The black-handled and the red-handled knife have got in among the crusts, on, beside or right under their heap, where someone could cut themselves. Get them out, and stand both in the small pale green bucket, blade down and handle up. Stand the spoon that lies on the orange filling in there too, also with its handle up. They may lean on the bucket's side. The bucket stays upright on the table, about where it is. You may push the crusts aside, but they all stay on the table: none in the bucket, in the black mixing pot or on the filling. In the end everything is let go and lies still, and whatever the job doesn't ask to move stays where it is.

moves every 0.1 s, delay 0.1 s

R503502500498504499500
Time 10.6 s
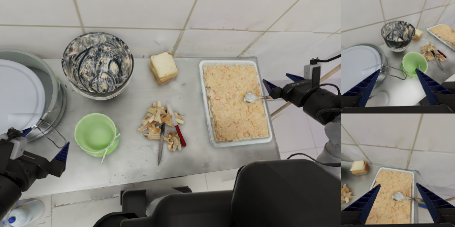C572 R631658330476559577595499530104e661658236 L451659272529559576594498465103e455618159

R506505500496507499500
R508508500493512498492
R512510500490517498492e515473512
R513512500487520498488e517464518
R518516499485523498492
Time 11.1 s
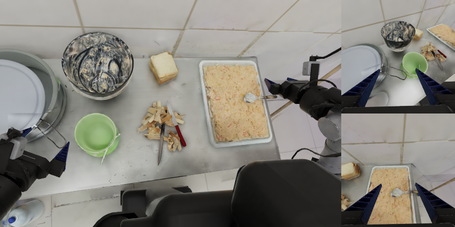C572 R636662330494569572600501508095e663652241 L451659272529559576594498465103e455618159

R518516499485524500488
R517515500485524501492e498473528
R517516500485525503488e501468523
R520516499485525504492
R519517499486525506488
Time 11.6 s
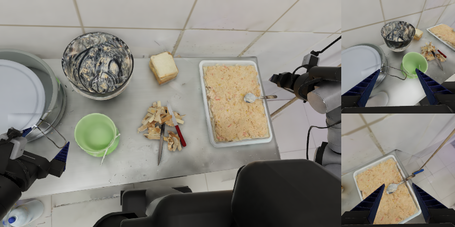C572 R645670329518586547593501463078e664638254 L451659272529559576594498465103e455618159

R519518499487525507492
R519519499487525508488
R519520499488526510492e492486515
R519521499489526511488
R520521499490526511492
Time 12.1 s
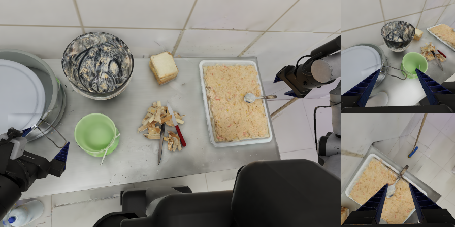C572 R654680329518597517567501426060e661630262 L451659272529559576594498465103e455618159

R516521499491526513488
R516521499493527514491e492489511
R514518499495524513490e494487509
R517515499496521510494
R511512500497515508494
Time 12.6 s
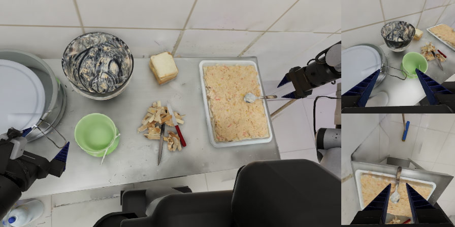C572 R662690328499600500528500404043e656626267 L451659272529559576594498465103e455618159

R506509500498511507500
R503504500500506504500
hold
hold
hold
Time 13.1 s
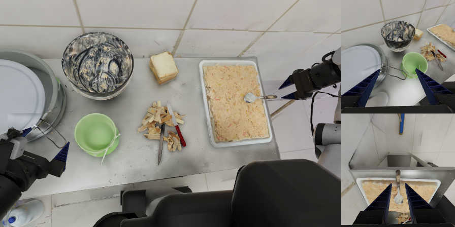C572 R665693328491600499516500401039e654625270 L451659272529559576594498465103e455618159

hold
R500506501
R500512500
R499522498
R499527498
R499526498
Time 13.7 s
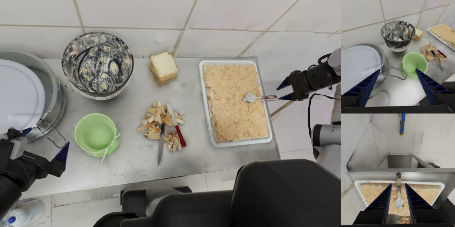C572 R665699328491600500515501401039e653627270 L451659272529559576594498465103e455618159

R500522498
R500515498
R500510498
R500505499499500499461
R499503499499500499461
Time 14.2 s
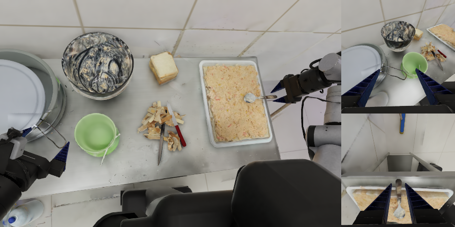C572 R665706328491600499515501401032e652630270 L451659272529559576594498465103e455618159

R499500500500500500475
R499500500500500500484
R500501499500500500484
R500500499500500500484
R500497499
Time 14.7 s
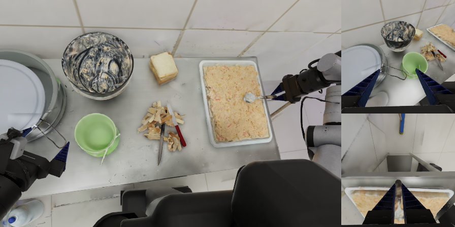C572 R664707328492600499515501401018e652631270 L451659272529559576594498465103e455618159

R500493500
R497483500500496499490
R494474501501494498490
R491469502501491496490
R490469500501489496490e511485494
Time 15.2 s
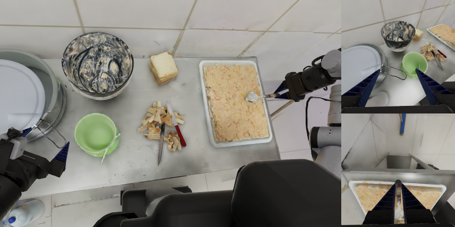C572 R663699328494600499520500402018e654629269 L451659272529559576594498465103e455618159

R490474501501491497490e510484495
R496481499501493496490
R496491499500496498490
R499496500
hold
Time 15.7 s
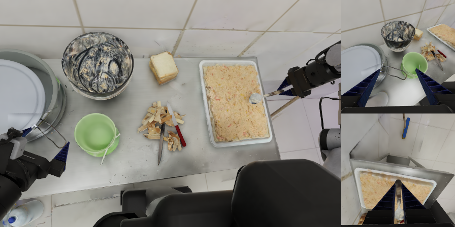C572 R660689328498600500531500405018e657624267 L451659272529559576594498465103e455618159

hold
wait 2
R491497498501495499490
R483493497501491498490
R471486494502484497490
R462481492502479496490
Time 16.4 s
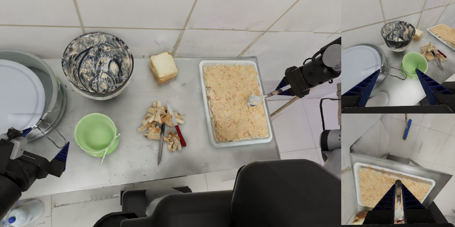C572 R655687327501600500540500408018e658624266 L451659272529559576594498465103e455618159

R452477491504474495490e505485497
R446474490505471495490e502480500
R445473490505469494490
R444474489505469495490
R442473489506469496490
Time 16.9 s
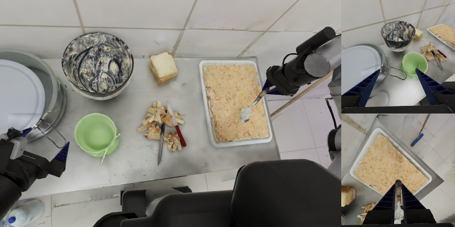C572 R629675322507599509578500438018e658618267 L451659272529559576594498465103e455618159

R442473489507469497490e487482512
R442473489507469498490e485478512
R444473490507469498490
R442474490507469499490
R443473489508470500490
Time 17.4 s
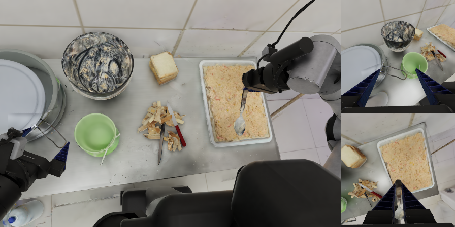C572 R600662317502597524599500489018e650611273 L451659272529559576594498465103e455618159

R442473489508470501490e478478511
R440474489508470501490e477476509
R439477491510472503490
R435480491511472505490
R432483493512473507490
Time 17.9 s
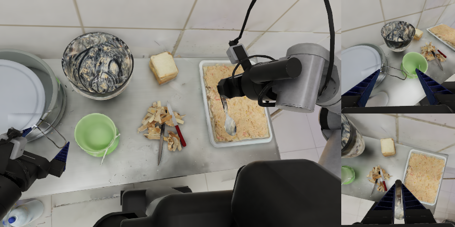C572 R569649312484592535591500541018e637603280 L451659272529559576594498465103e455618159

R428485493513474508490e476494507
R428487491512475510490e477498507
R429488489511476511490
R430489485509476512490
R431489481509476513490
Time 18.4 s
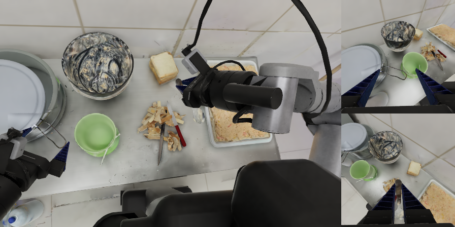C572 R532642308451578539562500578018e624604284 L451659272529559576594498465103e455618159

R433489476507477514490
R435490471505478514490e473527505
R436492469504480514490e469530504
R436494467503482515490
R436497468503485516490
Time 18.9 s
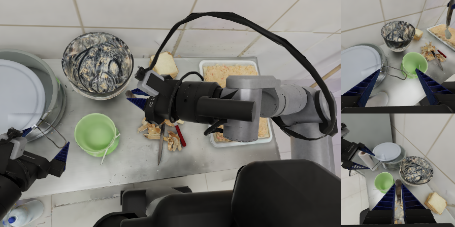C572 R497636294421557522526499596018e611616286 L451659272529559576594498465103e455618159

R437501469502487515490
R445510472500490513490
R452516477500493512490
R467530483500496508490
R479538487499497506490
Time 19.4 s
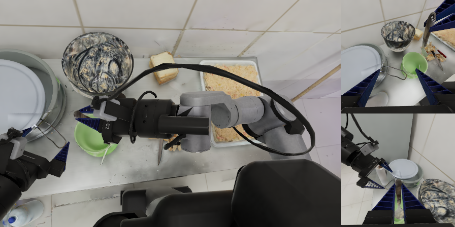C572 R468640280407535507507499600018e596630283 L451659272529559576594498465103e455618159

R492548495498499503490
R500553498e508527492
R503550499e508521493
R503545500
R502535501
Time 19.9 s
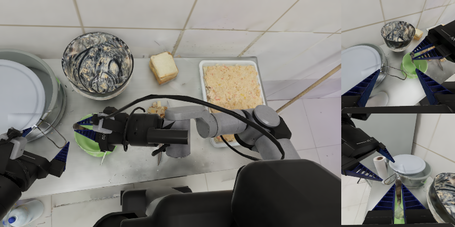C572 R465663278405531505506500600018e596644279 L451659272529559576594498465103e455618159

R501526500
R500515499
R500510500
R500504499e500497502
Re500496502
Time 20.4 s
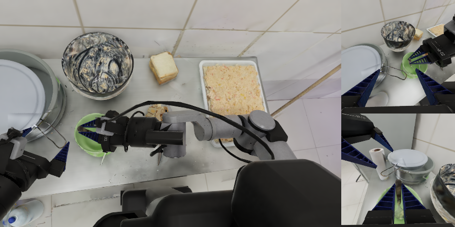C572 R465673278405532505506501600018e597649277 L451659272529559576594498465103e455618159

hold
hold
hold
R500499500500500500520
R500499500500500500520
R500500500500500500516
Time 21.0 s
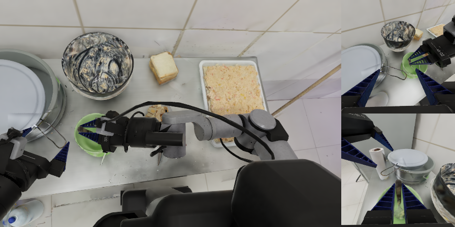C572 R465673278405532506506500600027e597648277 L451659272529559576594498465103e455618159

hold
hold
hold
hold
R509497502500501497500
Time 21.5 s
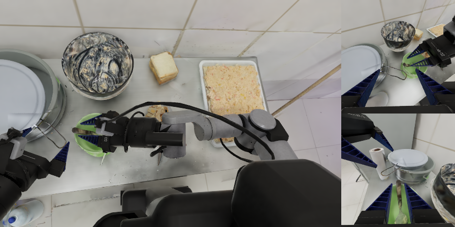C572 R465673278405532505506500600036e598648277 L451659272529559576594498465103e455618159

R518494503500502495500
R531493508500506491500
R541497512499510488500
R552502519498515485500
R558509525496518483500
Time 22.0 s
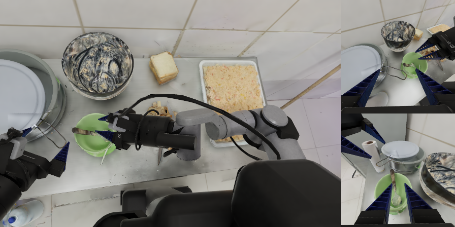C572 R481673283413547516519500598036e605643280 L451659272529559576594498465103e455618159

R562514526495520483500
R563517526494521483500
R565519518492521482500
R566518513490522482500
R566518502489521484500e512503498
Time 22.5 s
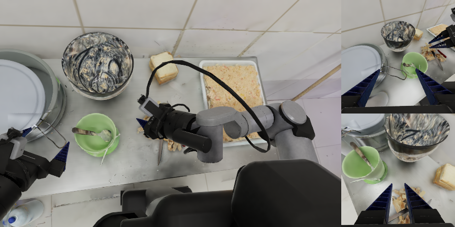C572 R515683294445575536555501584036e614638283 L451659272529559576594498465103e455618159

R567519495488521485500e515505497
R565522482485520486500
R562521478485519487500
R549521473486517490500
R539521473488515492500e513494500
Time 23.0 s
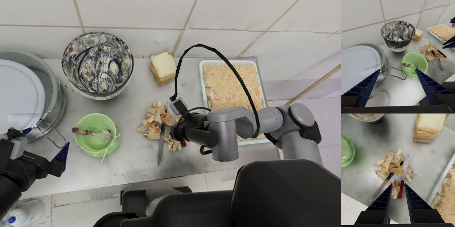C572 R548693288479594529582500558036e620639282 L451659272529559576594498465103e455618159

R524517476491510494500e508488503
R514514483494507495500
R505508490496503498500
R502503496e500497501
Re500495502
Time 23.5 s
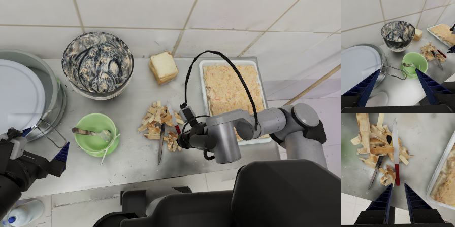C572 R557700279490598518589500545036e623638281 L451659272529559576594498465103e455618159

hold
hold
hold
R497503505
R494506510
R489511517e493490504
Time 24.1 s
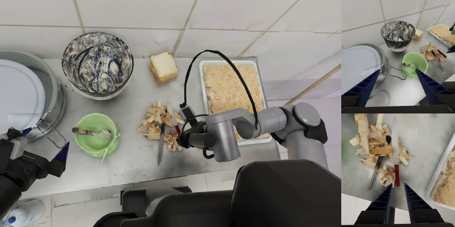C572 R556701280491598518589500545036e623637282 L451659272529559576594498465103e455618159

R487515522e491489505
R491518522
R492521516
R497521505
R501520497
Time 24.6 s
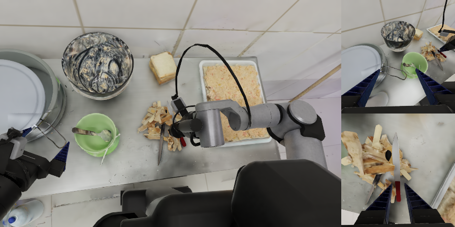C572 R551709289490598519589500545036e620636283 L451659272529559576594498465103e455618159

R505514488
R507508483
R509503480
R511502480
R509501484
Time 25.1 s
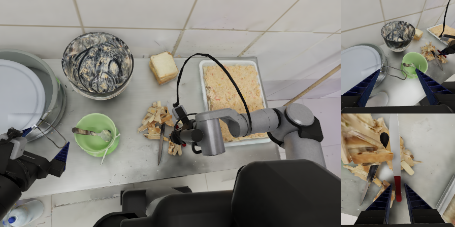C572 R554714283490598518590501544036e622639281 L451659272529559576594498465103e455618159

R507500488
R503500494
R501501497
hold
Re499496502
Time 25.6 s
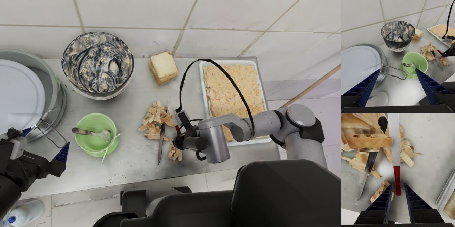C572 R557714279490598518589500545036e624640281 L451659272529559576594498465103e455618159

Re499496502
hold
hold
hold
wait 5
R500500500500499500464
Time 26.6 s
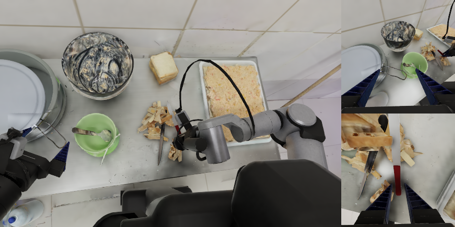C572 R557714279490598518589500545036e624639281 L451659272529559576594498465103e455618159

R500500500500499500464
R500500500500499500478
R500500500500500500486
R500500500500500500486
R500500500500500500486
R502494499498501499490
R503489497496502498490
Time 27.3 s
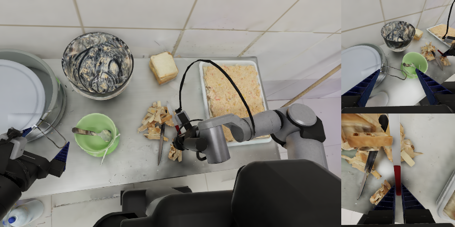C572 R557714278491598517589501545016e624638281 L451659272529559576594498465103e455618159

R504477498493503496490
R505469495490503495490
R503461496489502495490
R503459495488501494490e490466509
R501467498491501496490e492466508
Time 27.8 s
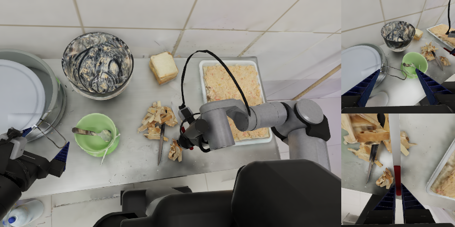C572 R560700273500600499591500542016e621631284 L451659272529559576594498465103e455618159

R501476502495501497490
R502489500497501498490
R499496501
hold
hold
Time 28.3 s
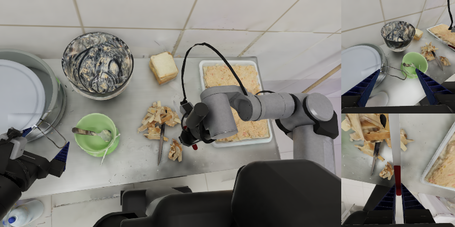C572 R560692273504600492591500541016e619622286 L451659272529559576594498465103e455618159

R496496501498504499490
R492491501496508498490
R485484503493514498490e486482503
R480479503491518497490e483478503
R476475507489522497490
R473472505486525498490
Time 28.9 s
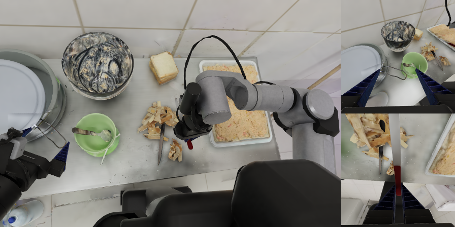C572 R554685273504597478598500520016e613617286 L451659272529559576594498465103e455618159

R471470507486527500490
R471470506485526501490e489487500
R471470505485526502490e494487500
R471471508487527503490
R471471506486526505490
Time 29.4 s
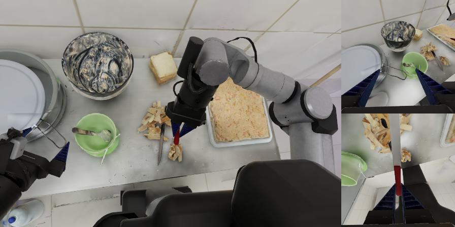C572 R539669275487588454596500474016e608613287 L451659272529559576594498465103e455618159

R471470506486526507490
R471470506487526508490
R472470506488526509490
R470471504489526510490
R469473504490526511490
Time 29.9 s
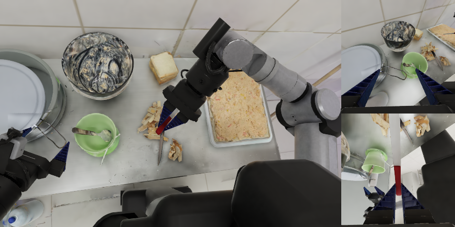C572 R524654278452572449573500431016e615614286 L451659272529559576594498465103e455618159

R465476503491525512490
R463479503492525512490
R460482503495526512490
R459484503496526511490
R458486500497525511490
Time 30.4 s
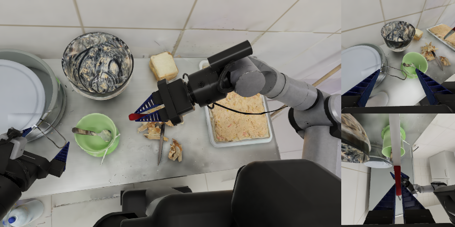C572 R503642282418551474530500405016e626614284 L451659272529559576594498465103e455618159

R465492504500521508490
R477495498501512506490e482444495
R491497495501505504490e486457493
R476495497501511508490e438408466
R460494507503520512490e423439473
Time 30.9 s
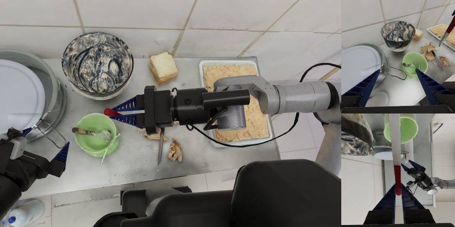C572 R489636282407538496503498400016e618594282 L451659272529559576594498465103e455618159

R453507516505525513490e420481486
R453517524506527514490e422515496
R464537519505521511490e438543507
R479548507503510507490e465562513
R493550506500505504490
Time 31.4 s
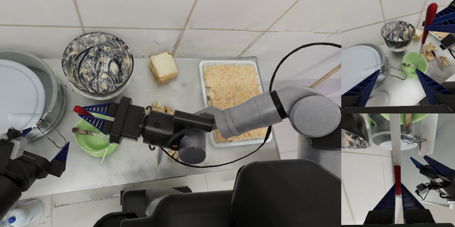C572 R470643284404517523476501403016e590592279 L451659272529559576594498465103e455618159

R501551502
R504548501e511559509
R503543501e518562508
R502531503
R501523501
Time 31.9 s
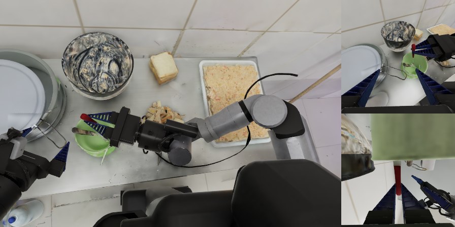C572 R470666285405515526474500404016e590620283 L451659272529559576594498465103e455618159

R500516500e510528499
R500511500e514528499
R500503502
hold
hold
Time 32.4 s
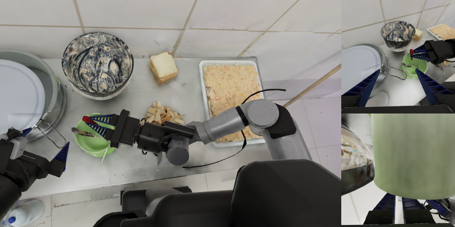C572 R470672285405515526473500404016e593631283 L451659272529559576594498465103e455618159

hold
hold
R500500501500500500522
R500500501500500500522
R501500501500500500517
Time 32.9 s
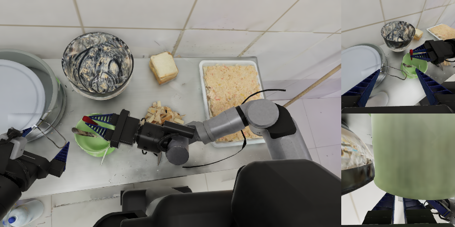C572 R470672285405515526473500404026e593631283 L451659272529559576594498465103e455618159

hold
hold
hold
hold
R507496497499498496500
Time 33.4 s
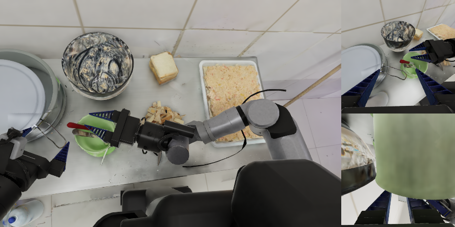C572 R471671286405515526473500404036e595630283 L451659272529559576594498465103e455618159

R515493496498497493500
R523489495499492489500e529468510
R528491493498487486500e536462508
R532491498498483484500
R532496499500479482500
